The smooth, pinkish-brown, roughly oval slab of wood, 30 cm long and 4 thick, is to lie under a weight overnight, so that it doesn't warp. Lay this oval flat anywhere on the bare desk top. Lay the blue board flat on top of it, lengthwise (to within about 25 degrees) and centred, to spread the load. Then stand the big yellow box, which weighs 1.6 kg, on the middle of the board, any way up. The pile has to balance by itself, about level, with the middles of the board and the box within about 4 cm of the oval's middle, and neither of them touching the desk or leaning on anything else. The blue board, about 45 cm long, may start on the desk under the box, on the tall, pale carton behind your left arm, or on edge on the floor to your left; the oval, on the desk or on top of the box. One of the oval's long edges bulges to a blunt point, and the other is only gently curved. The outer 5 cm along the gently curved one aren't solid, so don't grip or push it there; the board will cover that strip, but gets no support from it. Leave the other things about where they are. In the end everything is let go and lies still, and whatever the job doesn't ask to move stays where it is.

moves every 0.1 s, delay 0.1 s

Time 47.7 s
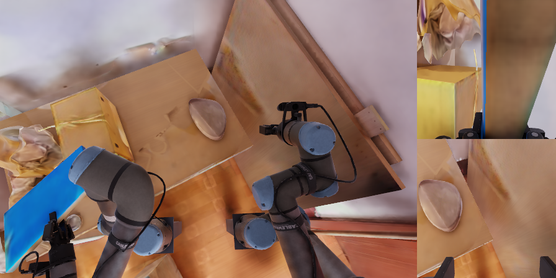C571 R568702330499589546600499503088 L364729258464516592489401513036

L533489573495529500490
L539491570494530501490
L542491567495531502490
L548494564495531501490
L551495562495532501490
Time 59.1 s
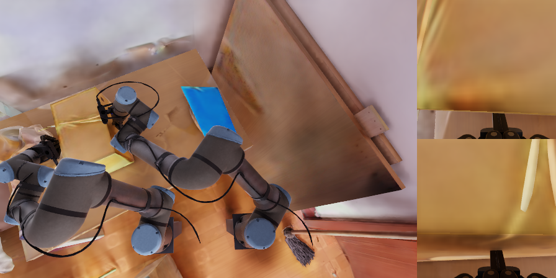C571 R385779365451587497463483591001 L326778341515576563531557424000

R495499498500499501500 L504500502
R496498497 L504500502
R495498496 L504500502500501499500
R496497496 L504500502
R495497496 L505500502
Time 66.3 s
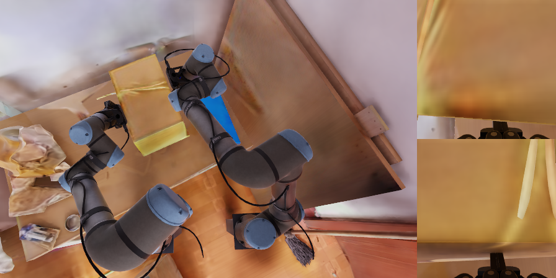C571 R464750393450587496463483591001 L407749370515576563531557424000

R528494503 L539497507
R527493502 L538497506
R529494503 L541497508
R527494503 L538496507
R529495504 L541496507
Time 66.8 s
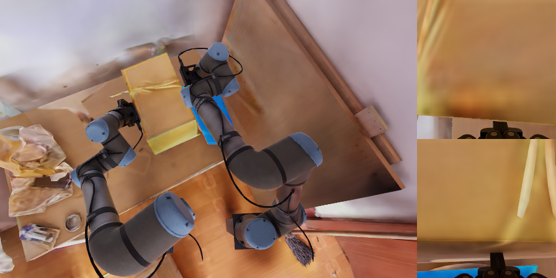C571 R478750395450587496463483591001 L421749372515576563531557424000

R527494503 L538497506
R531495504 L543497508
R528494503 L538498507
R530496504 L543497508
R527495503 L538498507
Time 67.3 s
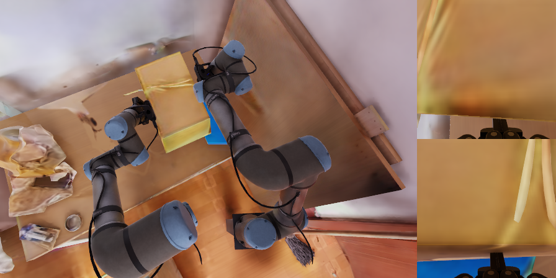C571 R493750397450587496463483591001 L435749374515576563531557424000

R530496504 L542498508
R528495503 L538497507
R530496504 L542498508
R526495504 L536497506
R527496505 L539498507
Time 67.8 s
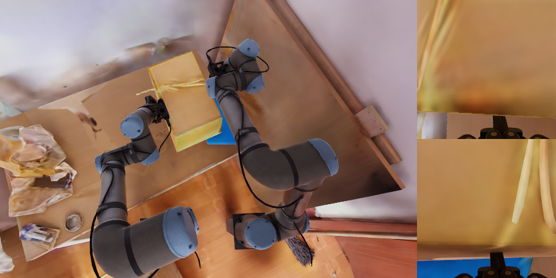C571 R507751399450587496463483591001 L450749376515576563531557424000

R524495504 L535497506
R527498505 L537498507
R526498504 L535497507
R527499505 L536498507
R525498504 L535498506
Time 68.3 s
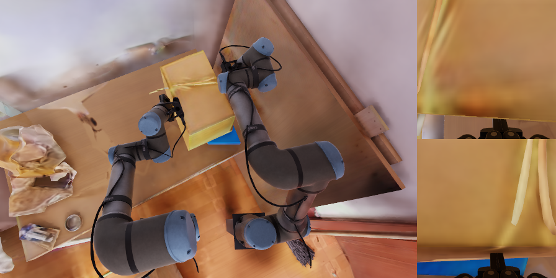C571 R521751401450587496463483591001 L464750378514576563531557424000

R525498505 L535498507
R525498504 L534497507
R525499504 L534497507
R521499503 L531497505
R518499504 L528497505
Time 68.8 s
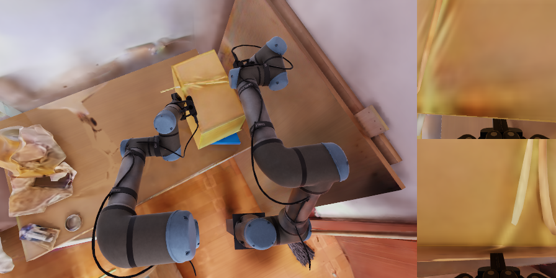C571 R534752403450587496463483591001 L477751380514576563531557424000

R511498502 L521497504
R508498502 L517496504
R501497500 L510496502
R498497500 L508495502
R496496500 L505496502
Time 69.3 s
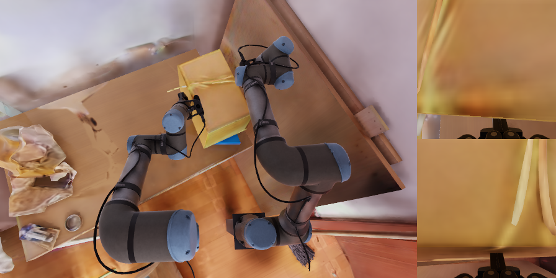C571 R540752404450587496463483591001 L483751381514576563531557424000

R496496500 L505496502
R496496500 L505496501
R495497499 L505495501
R495497499 L505495501
R495497499 L505495501
R496497500 L505495501
R496497500 L505495501
R495497500 L505495501
R495497499 L505495501
R496497499 L505495501
R496500499 L506498501
R495502499 L507501501
R495505499 L507504501
R495505498 L506505500
R496505498500500500500 L506504500
R496505499 L506503501
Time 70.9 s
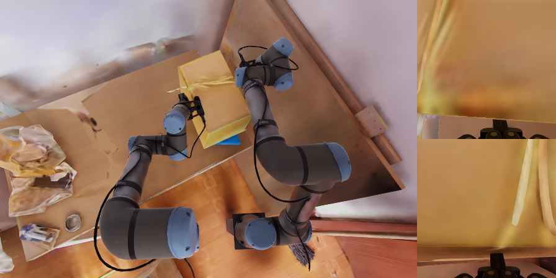C571 R540755404450587497463482591001 L483754381514576563531557424000

R497504499 L505503500
R497502499 L504502500
R499502498 L502503498499501499500
R500502498499500500500 L501504498
R500502498 L501504498
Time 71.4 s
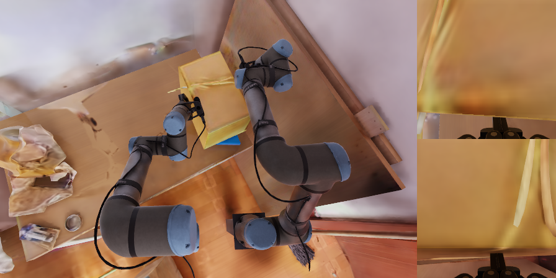C571 R540756404450587497463482591001 L483755381515576564531558425000

R500502498 L502501499
hold
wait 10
R508498502 L493498496
R516496506 L484496492
R518477507 L483476492
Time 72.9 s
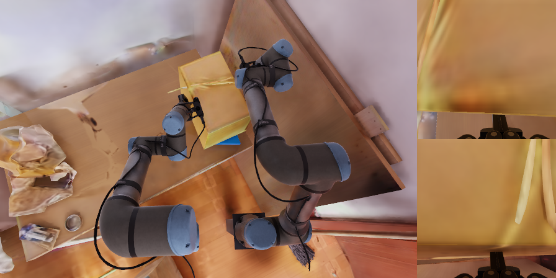C571 R542756404451587497463483591001 L482755380515576563531557424000

R513459506 L488458495
R508444503 L494443498
R507441503 L493442499
R505453502 L496453499
R504465502 L497465500
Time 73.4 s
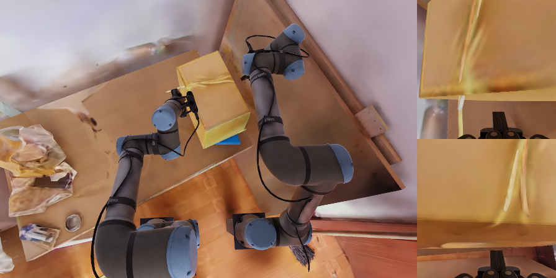C571 R547738406451587496463483591001 L477737378515576563531556424000

R502482500 L499484500
R502490500 L499491500
R501497500 L499498500
R501498500 L499498500
R501498500
R501498500
R501498500
R501498500
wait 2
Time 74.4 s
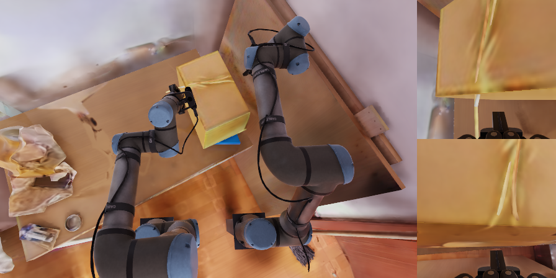C571 R547732406451587496463483591001 L476731378515576563531557424000

hold
hold
hold
hold
hold
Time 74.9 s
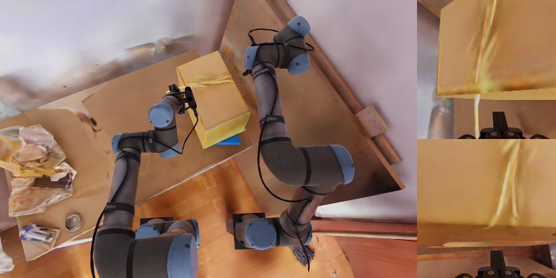C571 R547731406451587496463483591001 L476731378515576563531557424000

hold
hold
hold
hold
hold
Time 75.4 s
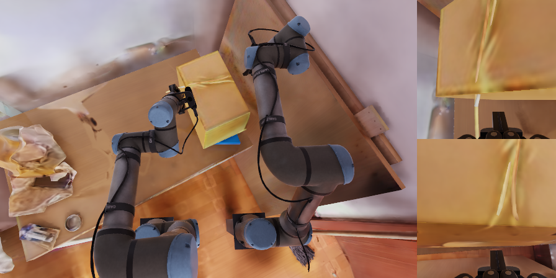C571 R547731406451587496463483591001 L476731378515576563531557424000

hold
hold
hold
hold
hold
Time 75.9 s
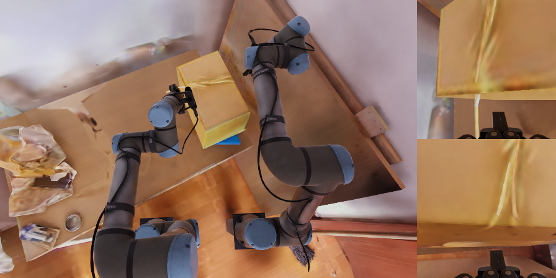C571 R547731406451587496463483591001 L476731378515576563531557424000

done
